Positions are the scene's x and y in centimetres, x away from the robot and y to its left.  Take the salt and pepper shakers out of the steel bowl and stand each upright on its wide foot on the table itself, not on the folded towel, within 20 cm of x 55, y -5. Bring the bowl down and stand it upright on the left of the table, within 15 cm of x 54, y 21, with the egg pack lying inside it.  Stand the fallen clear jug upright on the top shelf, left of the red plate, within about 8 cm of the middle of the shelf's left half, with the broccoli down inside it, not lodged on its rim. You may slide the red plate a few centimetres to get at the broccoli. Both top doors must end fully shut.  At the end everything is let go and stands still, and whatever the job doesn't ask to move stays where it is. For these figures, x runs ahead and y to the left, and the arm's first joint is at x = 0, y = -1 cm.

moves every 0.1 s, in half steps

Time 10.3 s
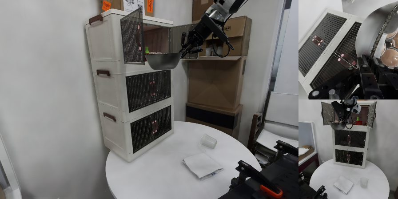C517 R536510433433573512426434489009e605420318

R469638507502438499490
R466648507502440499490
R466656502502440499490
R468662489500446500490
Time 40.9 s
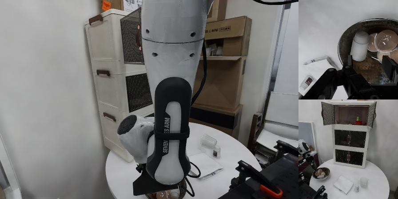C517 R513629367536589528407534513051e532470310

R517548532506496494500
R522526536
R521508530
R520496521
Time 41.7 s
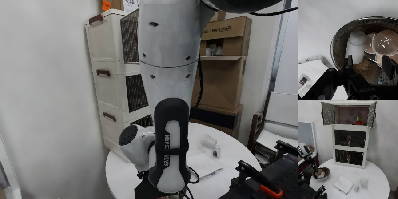C517 R513634371536588531407534512051e530477310

R520490506
R516490499
R509490492
R503492489
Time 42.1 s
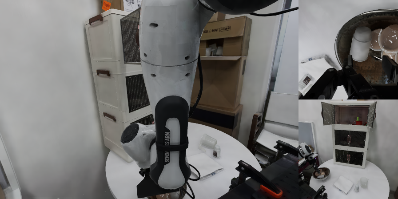C517 R515634373538587530408536514051e530477312

R500492488
R499494491
R501498494
hold
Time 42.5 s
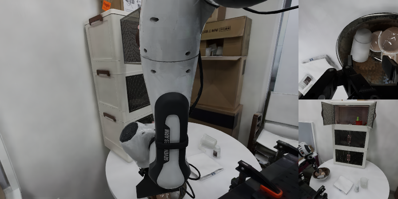C517 R515633371538588529408536513051e530475312

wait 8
R497502499
R496502500
R502512508501502502500
R507522515502504503500
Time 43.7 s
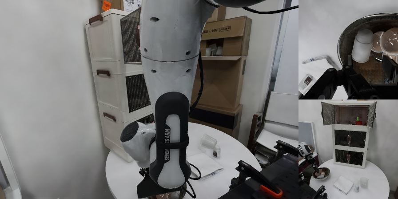C517 R516633371539588529408537513051e530476312

R517540527503508505500
R522556536504512507500
R524566539504512507500
R520570537504512507500
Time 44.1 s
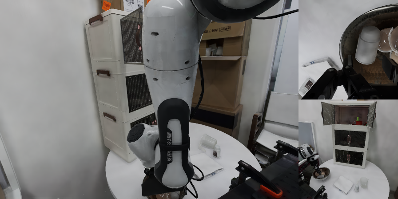C517 R520638376539588528408535516051e530479316

R513566529503508505500
R507562524503506505500
R504554518505504504500
R502548515505504504500
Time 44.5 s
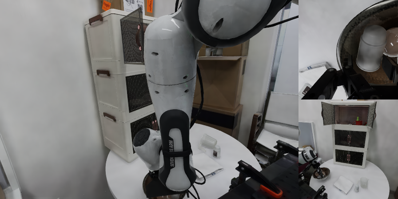C517 R523645379538588527408534518051e529485319

R499536510504504502500
R495526508
R494520506
R496516505
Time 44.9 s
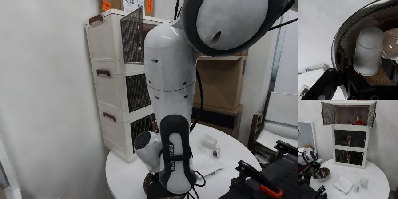C517 R523647379538588527408534518051e529488320

R496514505
R495512503
R499510503
R504506500
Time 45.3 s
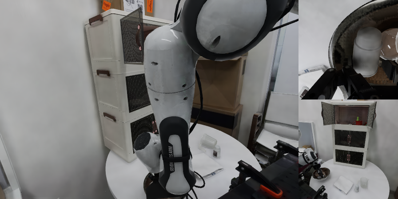C517 R523648380538588527408534520051e529489320

R504504500501500502460
R504500500501500502460
R504500500501500502460
R504498500501500502460
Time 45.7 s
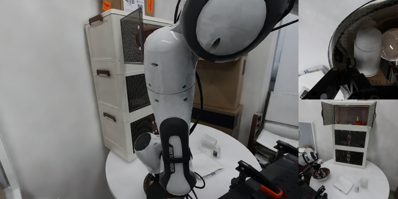C517 R523649380538589527408533520043e529489320

R504498500501500502460
R504498500501500502460
R504498500
R504498500
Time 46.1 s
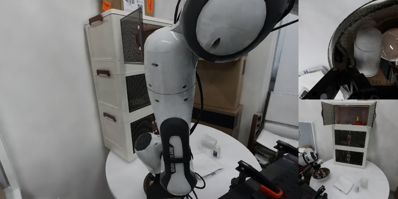C517 R523649380537589527408533520043e529489320

R504498500
R504498500
R501486497
R497474495
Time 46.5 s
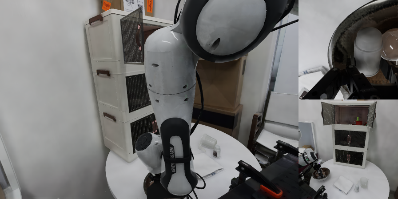C517 R523649380537589527407532520043e529489320

R492452491
R486432485
R483408484
R485390483
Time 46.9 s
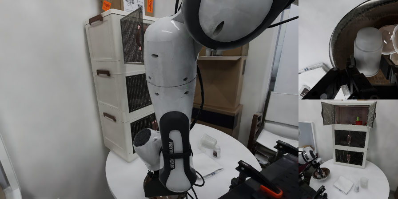C517 R520643379535589528407531520043e529484318

R493388485
R501392486499500494490
R506410487499500494490
R508426490499498494490
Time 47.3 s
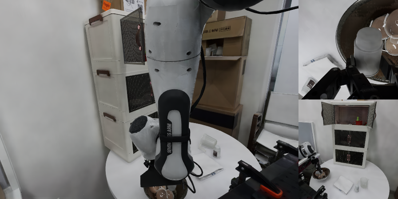C517 R518632378535589528407530522043e531474316

R509446492499496494490
R510462494498496492490
R510472496498496492490
R509476499499494491490
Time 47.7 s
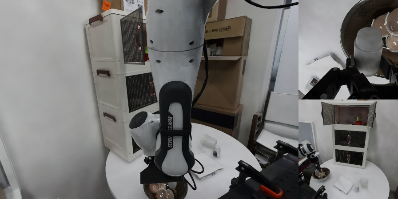C517 R519629377535589527407530522043e532471315

R506478499499494494490
R504478500499494494490
R503480501499494494490
R501484502500496496490
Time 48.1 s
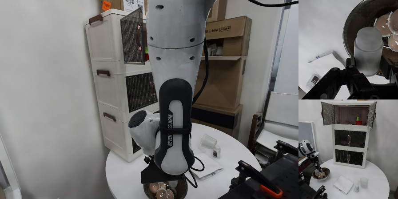C517 R519627377537589528408532521043e533470314

R501490502
hold
hold
hold
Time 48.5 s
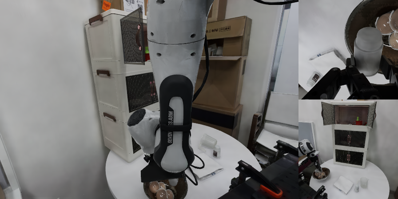C517 R520626377537588528408533520043e533469314

hold
R498504501
R498504501
R498504501
R498504501
R498504501
R498504501
R498504501
R498504501
R498504501
R498504501
R497504502
R497502502
R497502502
R496502500
R497486502
R497468502
R504460530497486495490
R511454556491472489490
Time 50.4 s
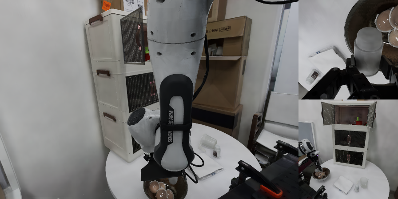C517 R519625378537588529407533519043e533468314

R523468594485454479490
R532484621479442473490
R537500640476436468490
R538512650475432466490
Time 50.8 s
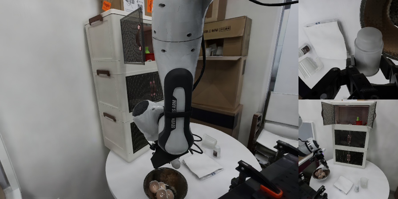C517 R523621396538586534412545486043e535469324

R535522652476430465490
R530530648476428465490
R526534646476426465490
R523534643476426465490
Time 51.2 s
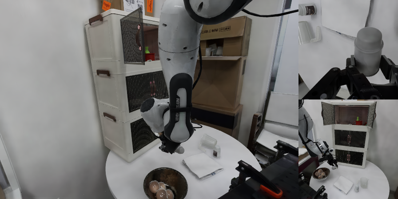C517 R530624419539583539432555451043e538475338

R520534640476428465490
R519534638478428464490
R519534627479430461490
R520534617479432459490
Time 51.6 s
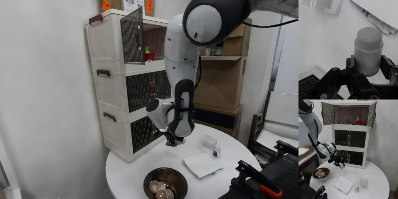C517 R534627437539581544461558428043e542482348

R521534602481434453490
R520532593484434451490
R520530582486436447490
R521530576490438445490
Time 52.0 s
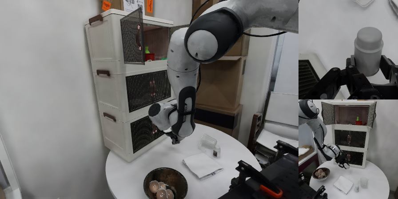C517 R538631451541575552507554416043e545492355

R523526568493438443490
R524524562495440442490
R525522555497440441490
R525520548500440439490
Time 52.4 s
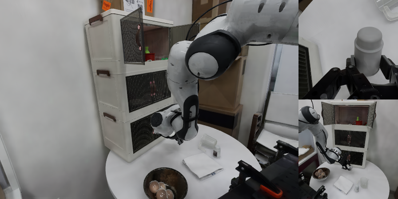C517 R543635458543565562546544423043e545502355

R523518545502440438490
R522518543502442438490
R521520541503442440490
R521524541501444441490
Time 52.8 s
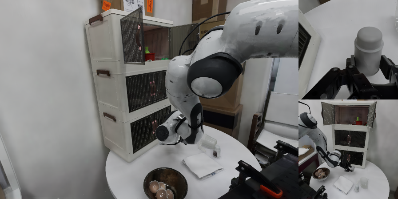C517 R547639463540553575577524442043e543511352

R517550534502454454490e523578507
R510578527502466466490e544588522
R505584523502482480490
R501584521502492492490
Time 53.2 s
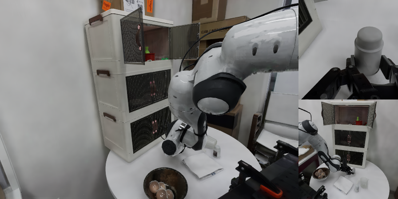C517 R549648465535546582590509456043e546522352

R498566520
R495550519
R494530518e539526530
R497516514e531512528
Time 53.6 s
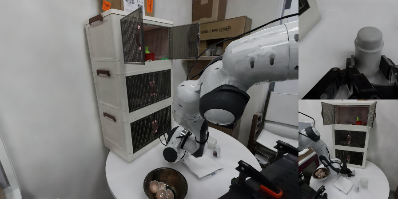C517 R549655466534545583591508459043e551529354

R498506513
R502504511498504504490
R502504508498506504490
R503504505498506504490
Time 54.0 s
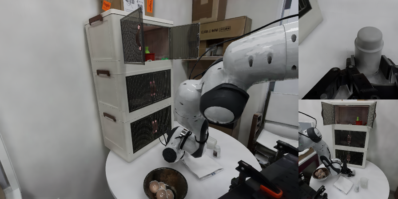C517 R548655467534544583591509459043e553530355

R504504502
R504504500
R503504498
R504504495
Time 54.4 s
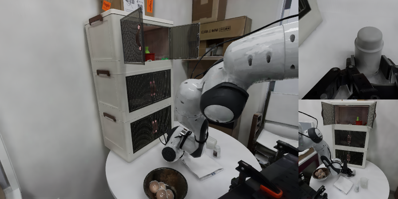C517 R548655468534544583590509458043e553530356

R504504495
R504504495497500499515
R504504495497500499515
R504504495497500499515
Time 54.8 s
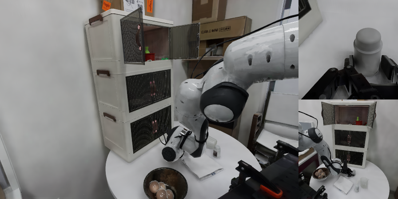C517 R548655468534545583590509458052e554530356

R504504495498502501510
R504502495
R504502495
R504502495
R504502495
R504502495
R504502495
R504502495
R504502495
R500488488
R497474480
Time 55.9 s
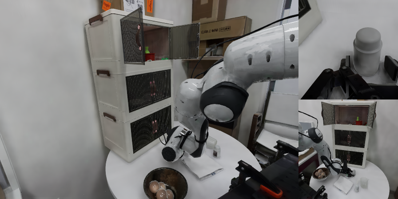C517 R548655467534545583590509458058e553529356

R491440466
R486406455
R486366455499508506500e436340483
R493340458499516510500e444314485
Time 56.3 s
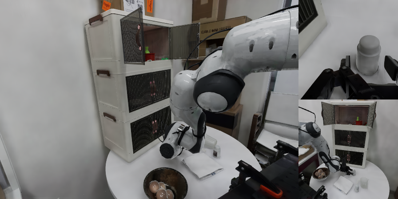C517 R545649465534545583590509458058e549522355

R509362469493536523500
R525394475492554533500
R535434481488568542500
R541464487487576543500
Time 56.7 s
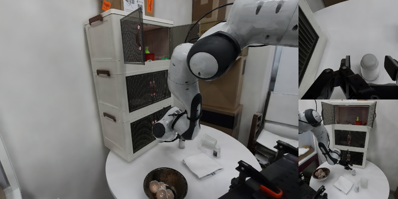C517 R544632463543555572575522438058e549502359

R539478490484576543500
R533484496485576544500
R524486501487576543500
R518486503487574543500
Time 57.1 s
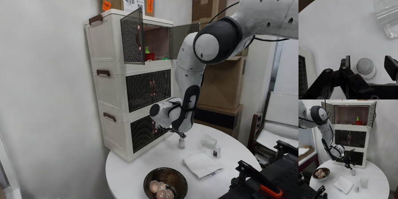C517 R548630464551569552545530416058e557496367

R515488502487574543500
R514492501487574543500
R524492501484574543500
R534492502484574543500
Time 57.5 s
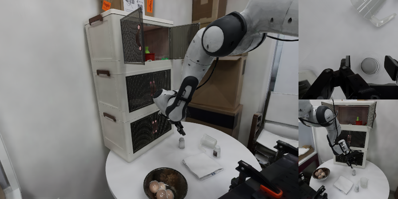C517 R551628467546585526498530405058e569494375

R558490507483576541508
R577486507482576539508
R610482510480574536517
R631478511476570534510
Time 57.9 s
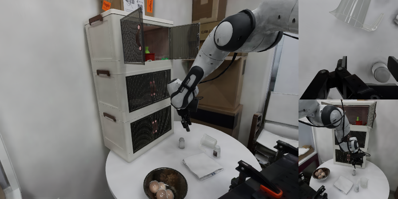C517 R564625471533594504458519411072e583493381

R636478508476564529517
R628478506478556525507
R593504494482542520509
R559528485485530514500
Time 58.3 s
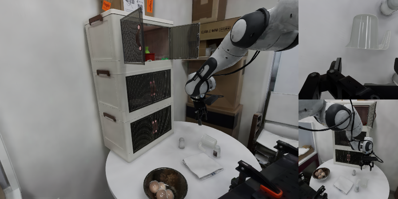C517 R587621475519598490433505426085e599493384

R519548477488518507500
R493560474490510504500
R479552478494504501500
R479540480496502500500
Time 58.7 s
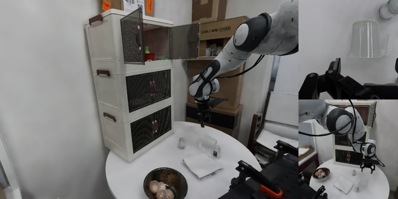C517 R590626473515598486430501429086e602496385

R483526487
R486518492
R486516492
R487516490
